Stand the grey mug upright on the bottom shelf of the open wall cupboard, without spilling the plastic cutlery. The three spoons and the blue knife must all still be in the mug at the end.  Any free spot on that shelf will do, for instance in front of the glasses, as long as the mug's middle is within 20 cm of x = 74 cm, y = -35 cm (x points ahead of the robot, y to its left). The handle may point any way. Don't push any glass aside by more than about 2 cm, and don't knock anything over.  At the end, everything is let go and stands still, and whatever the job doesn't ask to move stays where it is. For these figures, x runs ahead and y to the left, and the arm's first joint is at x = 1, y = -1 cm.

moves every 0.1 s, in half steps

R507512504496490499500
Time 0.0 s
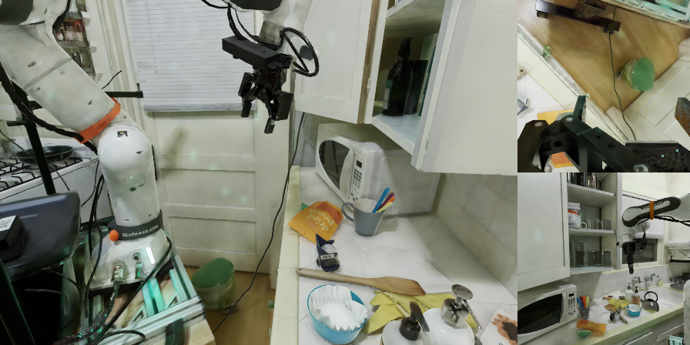C522 R494533407473595514437471572088e395465380

R513524510490482496500
R527546518482464493500
R540564526475450489500
R549576533470442487500
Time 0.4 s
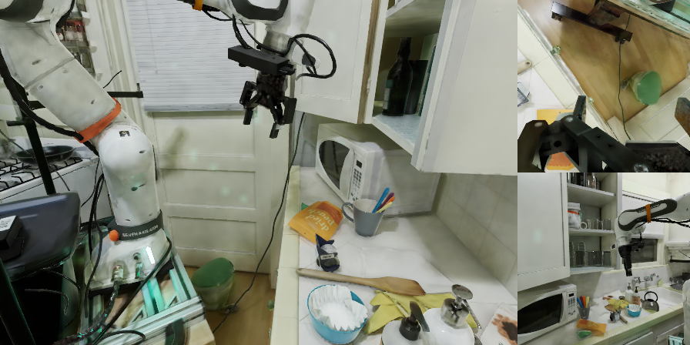C522 R497539410475597502425479563088e399464382

R555582536469438486500
R559582534469436486500
R561580533469436486500
R564578533470436484500
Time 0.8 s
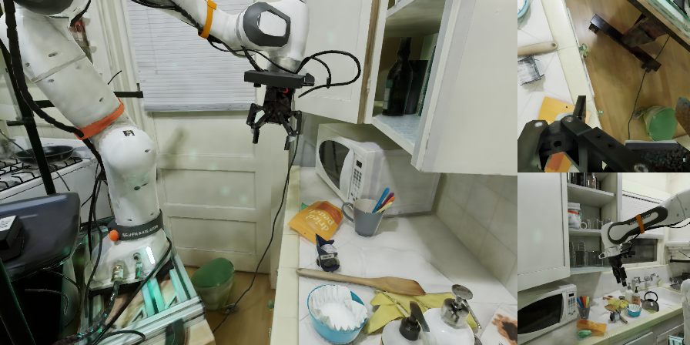C522 R505551416484597480408493539088e406461386

R565576534472436486500
R566576538472436486500
R568578540472436486500
R572578541470436484500
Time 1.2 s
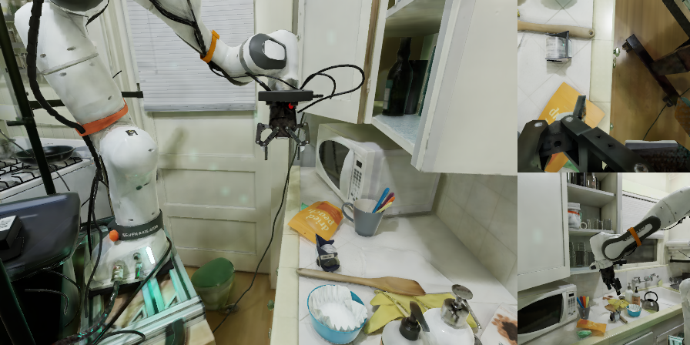C522 R514563422501593463400504508088e414460393

R573580543469436486500
R575580544470436487500
R578580547470436487500
R580582547470436487500
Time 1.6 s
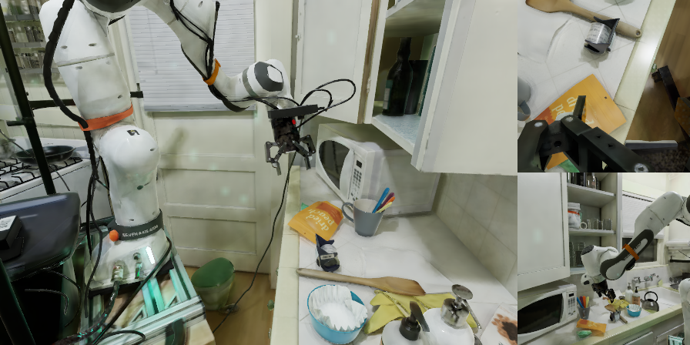C522 R523573427519586453403510479088e422460401

R583582550472438486500
R588586551472440486500
R589588553472440486500
R599590554472442483500
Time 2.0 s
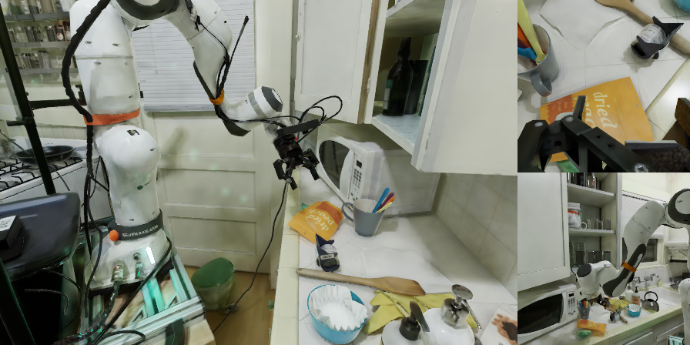C522 R537587434544575450418511443088e434463412

R609590555472442483500
R620594555472446483500
R629598553472448483500
R627590540475458486500
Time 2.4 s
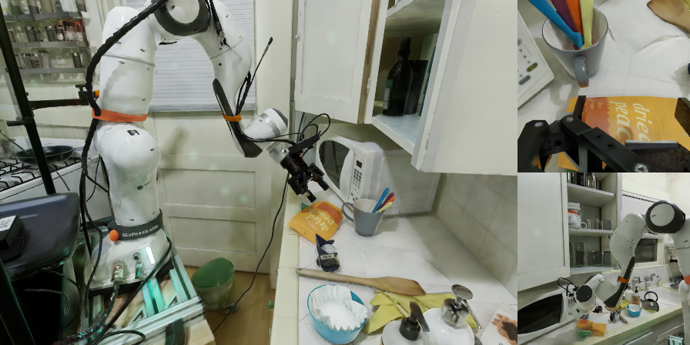C522 R550598440562563454437507423088e446469423

R623582527479468487500
R606564516484480490500
R592548510489488491500
R569532507494494494500
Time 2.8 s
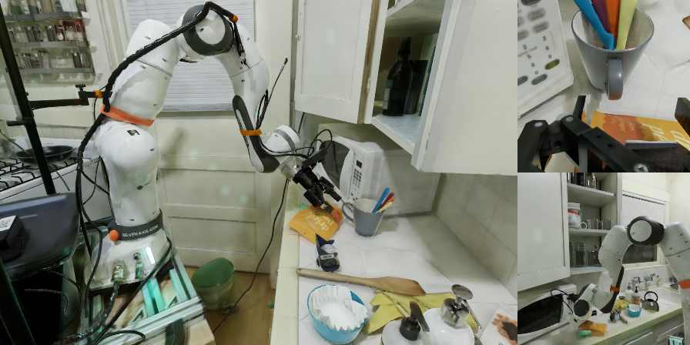C522 R564609441571555456447500415088e458479432

R552518504
R535508504
R524502501
R516500501
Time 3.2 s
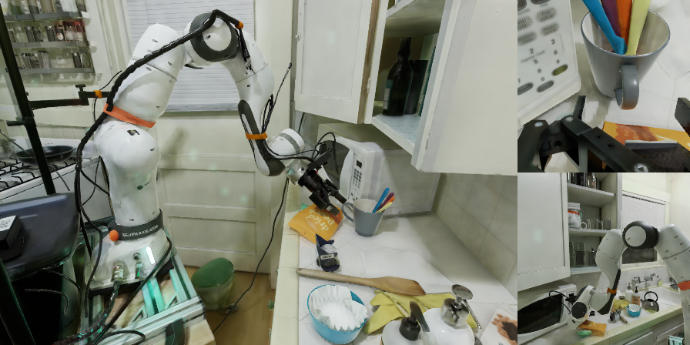C522 R569611442572553455448499415088e462483434

R513500501
R510502501
R510502501
R510502501
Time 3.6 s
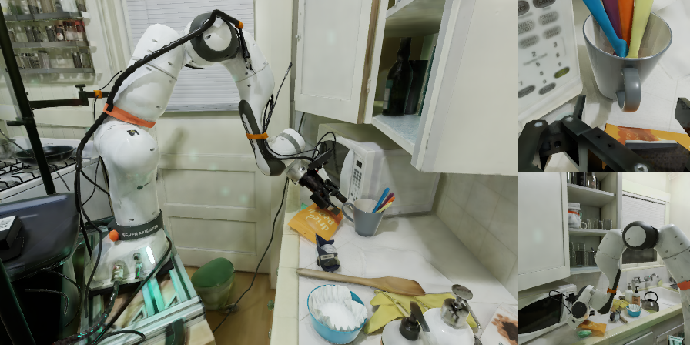C522 R570611442572553456448499414088e462483434

R507504501
R504504501
hold
hold
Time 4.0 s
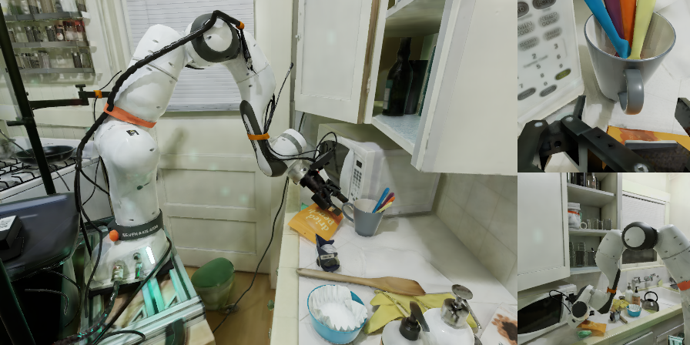C522 R571611442573554457449500414088e462483434

hold
hold
hold
R511494492499498499460
R523490483499498499460
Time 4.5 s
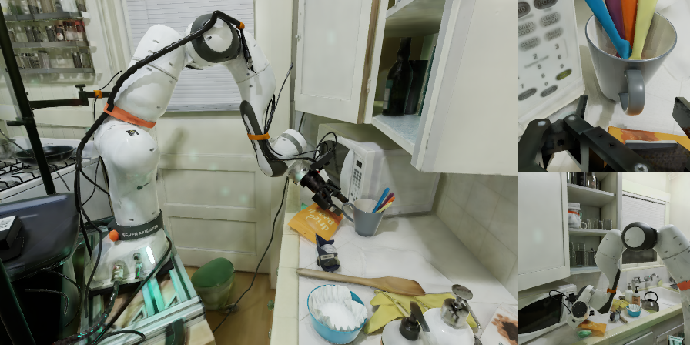C522 R571611441573553457449500414080e463484434

R524490482500498500460
R518494484500500500460
R511498492499500501460
R504500499499500501460
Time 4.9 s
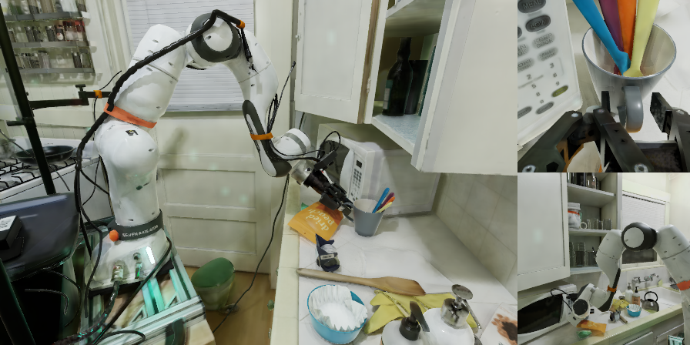C522 R574610439573553457449501414046e463484433

R501502501499498501460
R500502500499498501463
R500500500499498501473
R500500500499500501482
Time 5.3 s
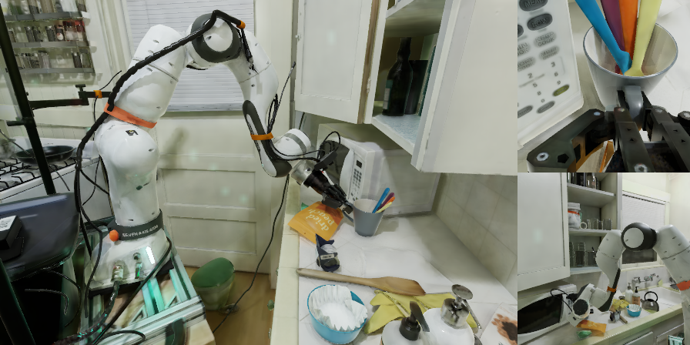C522 R574610439573553457449501414016e463484433

R500500500499500501484
R499500499499500501484
R499500499499500501484
hold
hold
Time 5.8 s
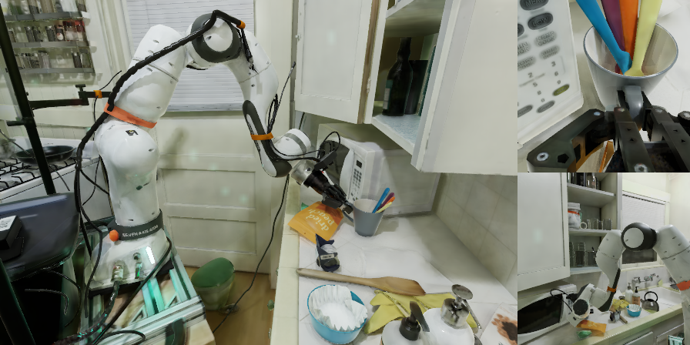C522 R574610439573553457450500414016e463484433

hold
R492488497
R484476496
R468450490500498500490
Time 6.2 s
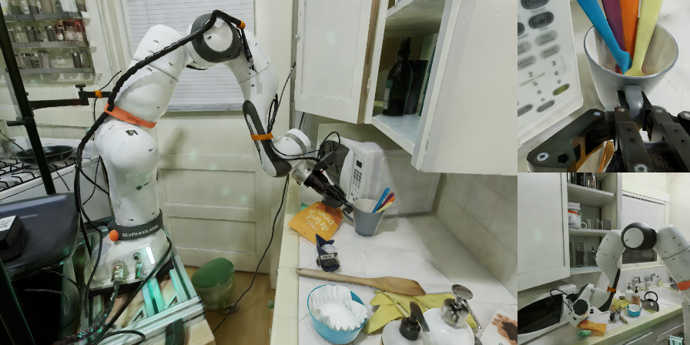C522 R574610439573553457450500413016e463484433

R448424484
R427388474500496500490
R412356469
R403336462500496497490
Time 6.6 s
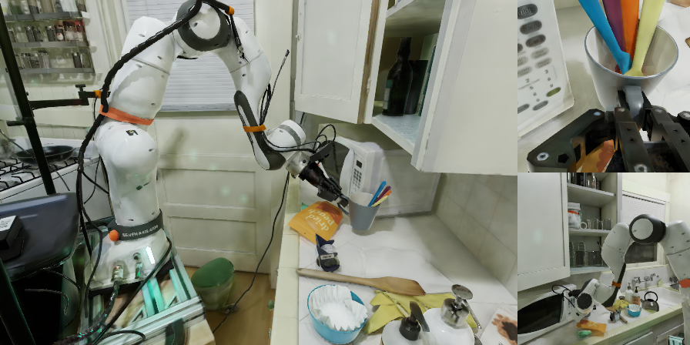C522 R568600438573554459452499412015e455476427

R397328456501496496490
R394328447
R393330443500498497490
R396332440
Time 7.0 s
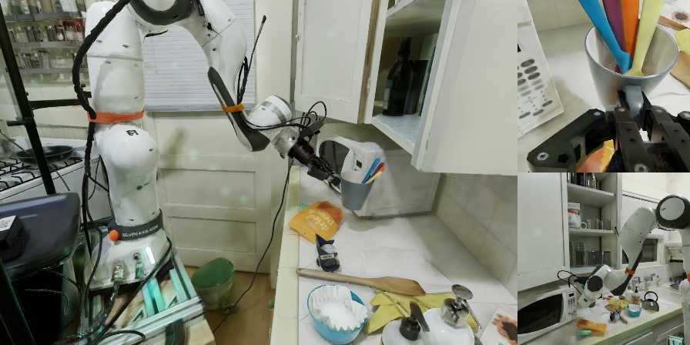C522 R557579433574555462455500411015e438464412

R400334439499498496490
R404334437
R408336436
R415336435497500494490
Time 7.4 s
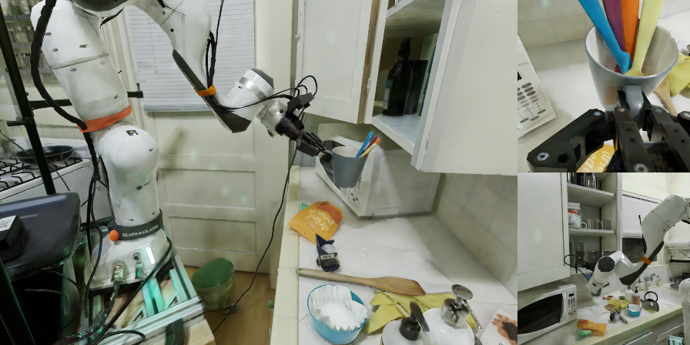C522 R549560428575555464457500410015e419460397

R422336436499498496490
R432336440
R439336445499498496490
R461336457499498496490
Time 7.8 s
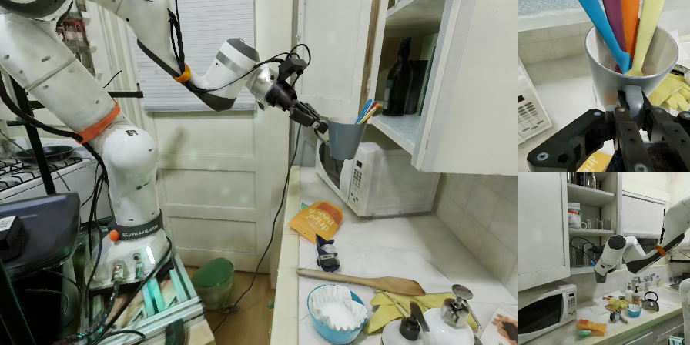C522 R542535421577554466459500409015e399464380

R477340472499496496490
R501364490
R521386507499498499490
R528422517
